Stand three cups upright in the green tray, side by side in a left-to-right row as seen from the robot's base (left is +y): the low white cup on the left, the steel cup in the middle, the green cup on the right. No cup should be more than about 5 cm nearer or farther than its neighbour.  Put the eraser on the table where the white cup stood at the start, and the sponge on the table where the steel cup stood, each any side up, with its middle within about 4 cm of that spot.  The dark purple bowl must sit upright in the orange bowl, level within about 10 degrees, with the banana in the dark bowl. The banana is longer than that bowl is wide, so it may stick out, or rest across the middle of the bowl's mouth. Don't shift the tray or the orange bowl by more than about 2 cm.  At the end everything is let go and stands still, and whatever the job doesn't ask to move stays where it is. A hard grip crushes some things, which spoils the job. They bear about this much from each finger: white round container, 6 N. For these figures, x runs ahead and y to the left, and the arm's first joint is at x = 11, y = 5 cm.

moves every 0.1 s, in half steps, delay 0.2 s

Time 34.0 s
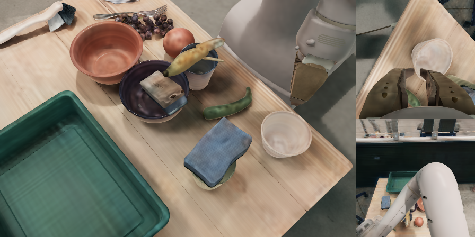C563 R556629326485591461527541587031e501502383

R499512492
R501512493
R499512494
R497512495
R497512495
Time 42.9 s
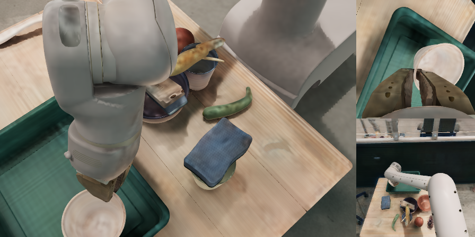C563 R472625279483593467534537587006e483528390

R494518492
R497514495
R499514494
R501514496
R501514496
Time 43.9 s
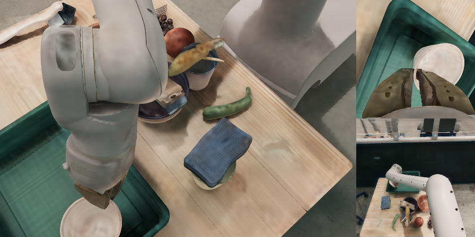C563 R470631278483593467534537587006e482532388

R503510497
R503510497
R503510497
R503512497
R503512497
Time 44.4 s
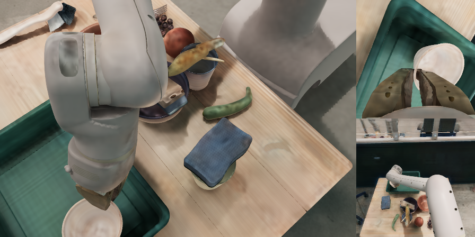C563 R470633278483593467534537587006e482533388

R504510498
R504510498
R503508497
R504506498
R504502498
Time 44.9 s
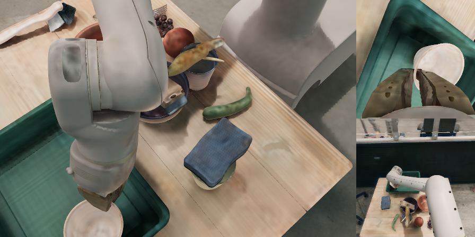C563 R470635278483593467534537587006e482535387

R503502497
R503502497
R504502498
R503500497
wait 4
R500500500500500500521
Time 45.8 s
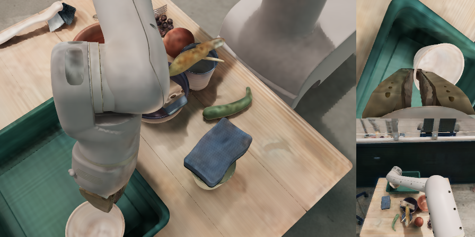C563 R470636277483593467534537587006e482535387

R500500500500500500521
R500500500500500500511
hold
hold
hold
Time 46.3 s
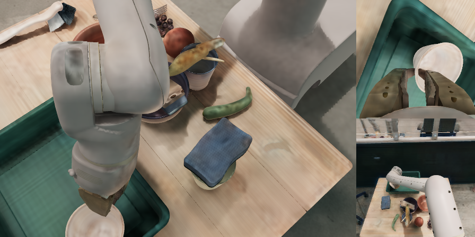C563 R470636277483593467534537587026e482534387

hold
R502476504
R504452508
R509422523
R515408538
R521408553
R526416563
R527430568
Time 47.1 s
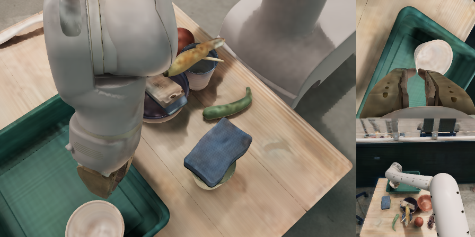C563 R474621283484593467534536587026e483525394

R525440567
R514466540
R501486514
R500498503
hold
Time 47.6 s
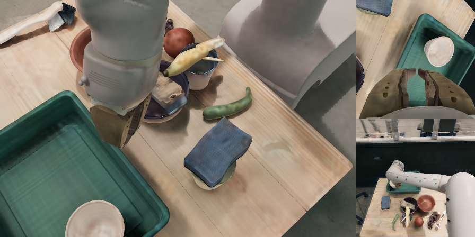C563 R479608296483593467534537587026e483514408

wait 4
R506506515502506494500e498502506
R518522551512524479500e493508515
R531538592525546463500e488514524
R544540614531556456500e486520530
R548530615534556458500e485520534
R544518598532548464500e487520528
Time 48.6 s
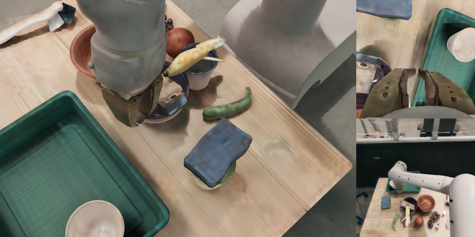C563 R486612310496598482559517579026e482515411

R530508561521530478500e492514519
R511502522508512491500e496506507
hold
hold
hold
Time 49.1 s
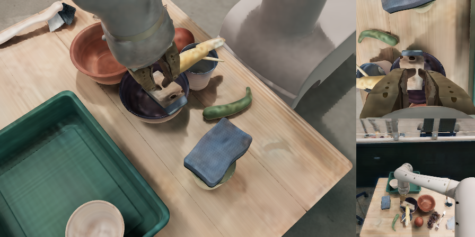C563 R494615327515599499580488559026e480518416

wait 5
R505506504500498500540
R508510509500498500540
R507508511500500500538
R505508509500500500519
R507512511500500500507
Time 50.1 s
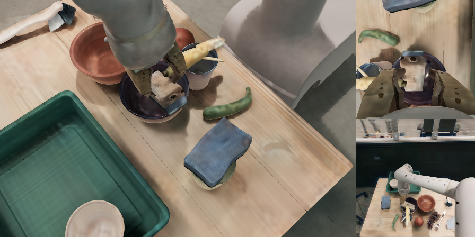C563 R495616328515599499580488559065e480519417

R508514509e502492501
R505514507e501492498
R502514504
R504516501
R504518501
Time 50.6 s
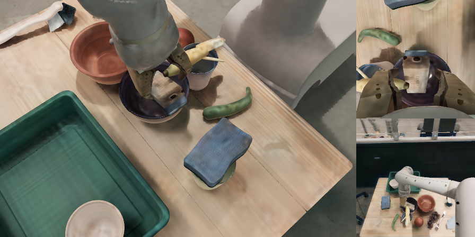C563 R496619329516599499580488559077e479519417

R506518502
R506516502
R503514503
R503514503
R503512503
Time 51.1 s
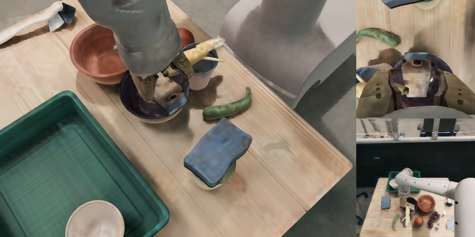C563 R497623329516599499580488559077e479520416

R504512501
R503512500
R503512503
R503510503
R503510503
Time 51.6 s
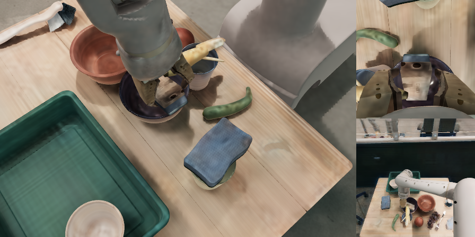C563 R497626329516599499580488559077e479522416

R503512503
R503512503
R504512501
R504510501
R503506503
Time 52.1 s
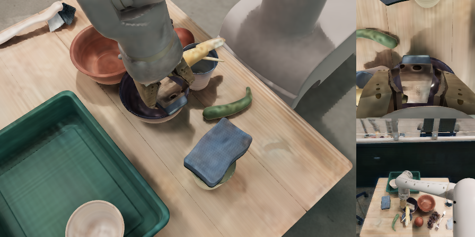C563 R498628329516599499580488559077e478523415

hold
hold
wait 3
R500500500500500500460
R500500500500500500460
R500500500500500500467
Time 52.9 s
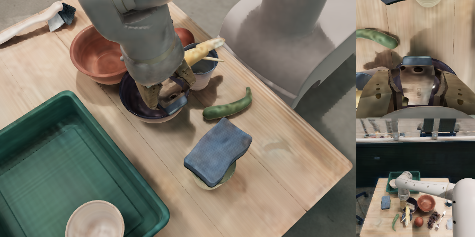C563 R498629329515599499580488559070e478523415

R500500500500500500474
R500500500500500500475
R500500500500500500475
R498476470
R495450439
R498434421
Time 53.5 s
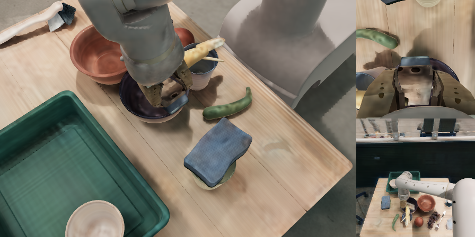C563 R498628328516599500580487559056e479522413

R498434421
R500436453
R501436483
R511416496
R525398495e529432506
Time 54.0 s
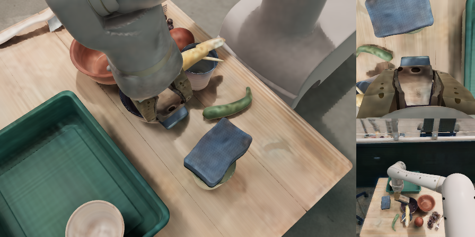C563 R497614315516599500580487559056e482519404

R546398491e536424503
R559406494
R569422494
R569434494
R542464496
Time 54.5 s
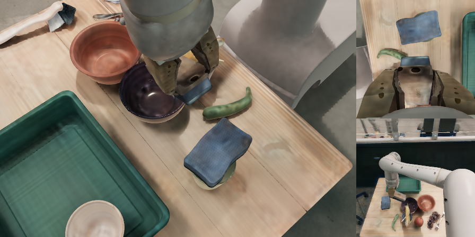C563 R507592314516599500580487558056e488505405

R515486497e511482499
R502496501e507488498
R500496500
hold
hold
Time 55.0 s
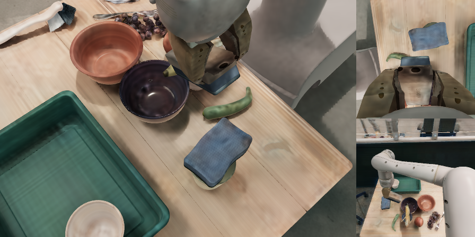C563 R514586314515599499580488559056e492500403

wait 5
R513510497502494504490e504500485
R548536492508480512490e515504447
R593568488518464522490e531508399
R630590490523448532490e554512358
R644598494522438539490e576514340
R643594498517432542490e599516338
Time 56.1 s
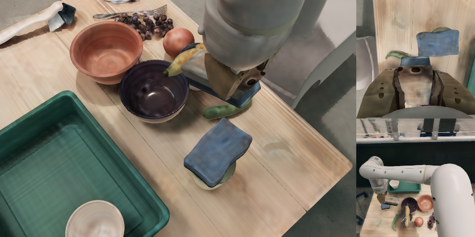C563 R526595313502600509569492572056e497501392

R634582501513432541490e611514351
R612564501508440538490e614514373
R587544501503452531490e598510405
R551526501502470520490e564506444
R520512501501488508490e527504476
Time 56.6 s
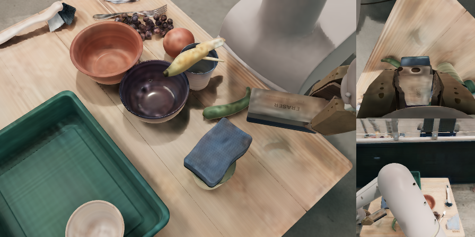C563 R558616313458590508519500598056e520504357

R502504501
hold
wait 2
R497542497e501524483
R500616497e508566452
R501634506e513578446
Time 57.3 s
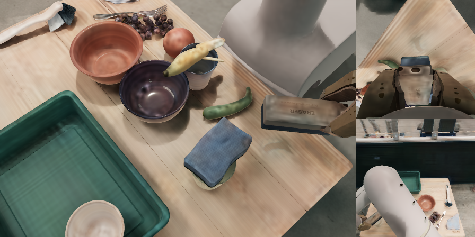C563 R561619313454589506514501599056e527506350

R501576511e508544471
R501518506
hold
hold
hold
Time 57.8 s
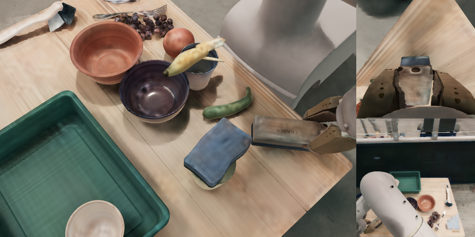C563 R561637313454589506514500599056e529515343

R501506498
R501510498
R501514498e521486494
R500510500e526478493
R500502497
R500504497
R500510500
R500512500e515490494
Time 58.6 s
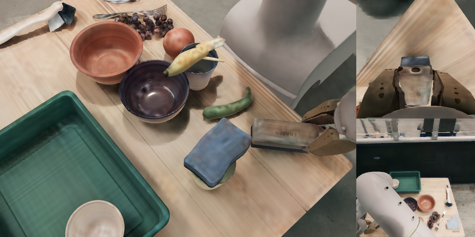C563 R561639313454589506514500599056e532514342

R500512500e521488494
R500506497
R500506500
R500510500
R499512502
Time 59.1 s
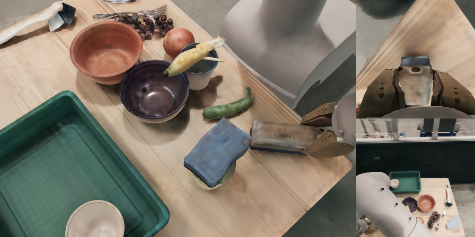C563 R561642313454589506514500599056e535513340

R499512502
R500508500e511494496
Re513492497
hold
hold
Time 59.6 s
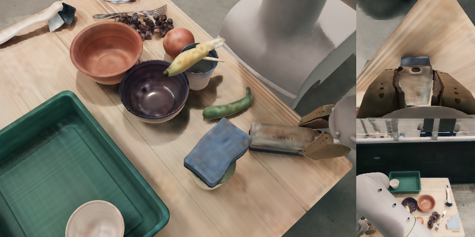C563 R561644313455589507514500599056e536514339

hold
hold
R500500500500500500519
R500500500500500500519
R500500500500500500514
hold
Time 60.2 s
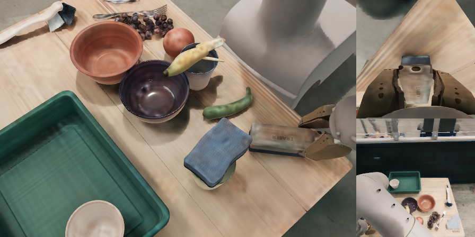C563 R561644313454589506514500599066e536513339

hold
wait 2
R506478499
R510456498
R501440506
R489434517
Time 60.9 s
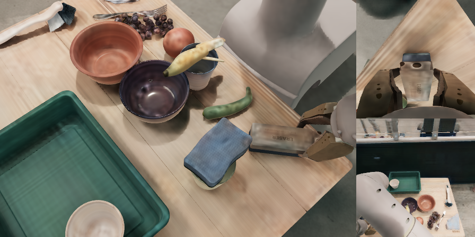C563 R561640313454589507514500599074e536511341

R486458511
R494486501
Re504492501
Re504492501
hold
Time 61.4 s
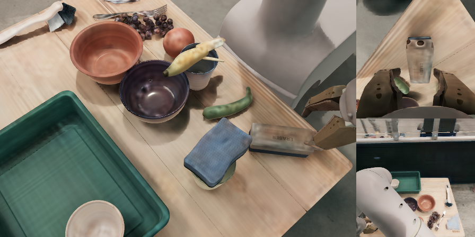C563 R560632315454589506514500599074e534505345

hold
hold
R497500500501498498500e497498503
R490498502503496497500e490496510
R479496506505496494500e476494519
R470492512508492491500e463492529
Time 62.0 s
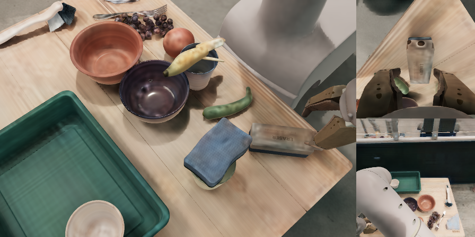C563 R560632315455589506512499599074e534504346

R462490515509490489500e454490537
R454488519510488488500e446488547
R447486524510486485500e442486556
R443484528508484484500e438482566
R439482530508482484500e436482575
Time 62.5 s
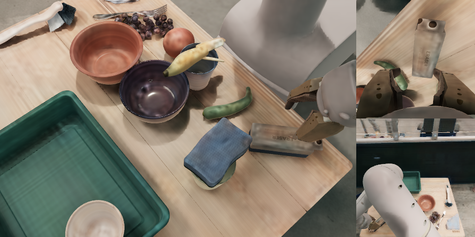C563 R551630319462592509501490600074e524501355

R438480532508480481500e437482580
R437478536505478481500e438480589
R434476539504478483500e443480595
R437474542502478481500e449480598
R439474543501478483500e456478601
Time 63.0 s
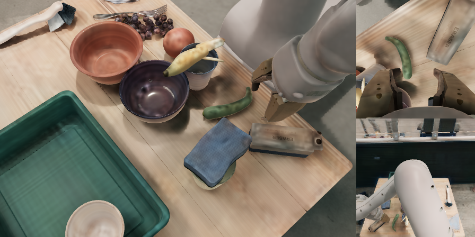C563 R536625326476597510478484596074e509497374

R441474544498478483500e463480602
R446474544497476485500e469480601
R448474545496478486500e476482599
R455474543495480488500e482482594
R457476543495482491500e490484588
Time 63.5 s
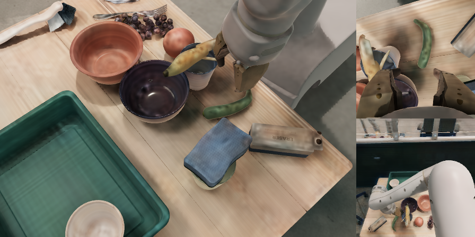C563 R522619337489599506453490588074e499492399

R464478538495482491500e495484579
R469480534495484493500e499486571
R473482530494486495500e501488562
R481486523495488496500e502490551
R485490519497494497500e502494535
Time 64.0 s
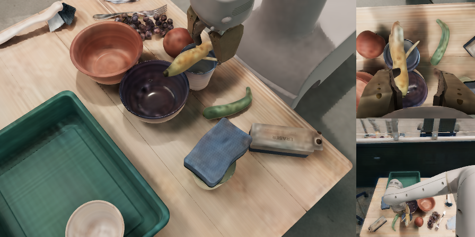C563 R512613347497600500436498577074e497488419

R494494511e502496523
R496496505e501498511
hold
hold
hold
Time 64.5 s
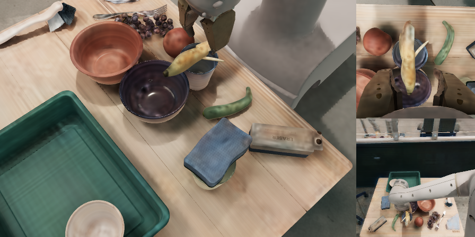C563 R510612349498600498434500575074e497487425

hold
R496504502498498499484
R491510505500498500484
R488516508500500500492
R488518511
R488516511
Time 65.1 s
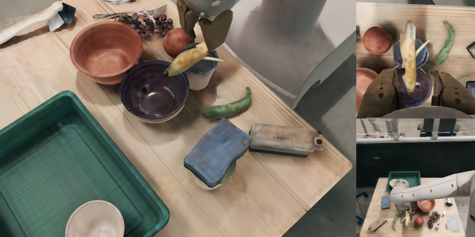C563 R509613349499600498433501574059e497487426

R491518508
R492520506
R494522508
R495518506
R497518503
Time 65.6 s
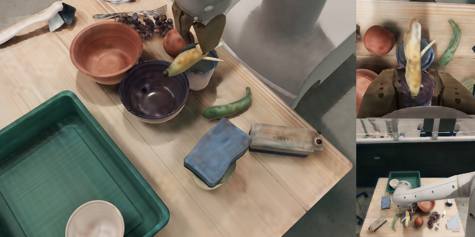C563 R507616351499600497433501574059e495489426

R499518502
R500518503
R500516503
R500516503
R502514501
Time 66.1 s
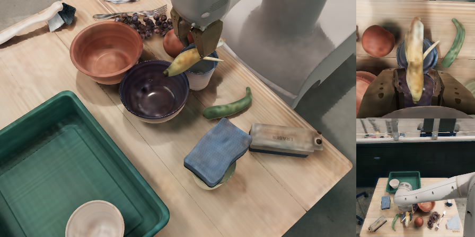C563 R507620351499600498433501574059e494491425

R502514501
R500514500
R500514500
R502512501
R502512501
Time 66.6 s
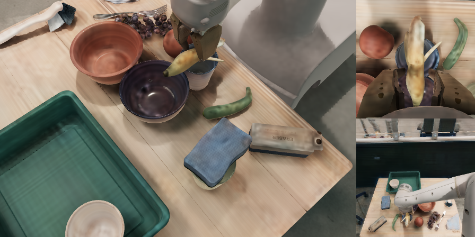C563 R506623351499600498433501574059e493492423

R502512501
R502514501
R502514501
R500514503
R499510502
